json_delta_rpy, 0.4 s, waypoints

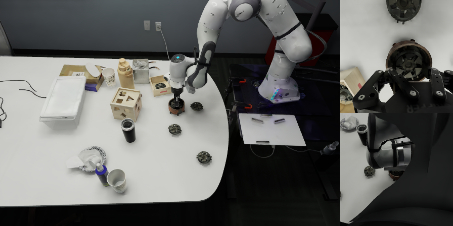R 533 7 61, 0 0 -100, 0 100 0, 59. Camera 533 977 1140, 3 -64 -77, -100 -4 0

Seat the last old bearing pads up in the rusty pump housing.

{"arm": {"position": {"x": -0.1, "y": 0.1, "z": -8.0}, "rotation": {"roll": 0.1, "pitch": 0.2, "yaw": 0.1}, "grip": 0.21}}
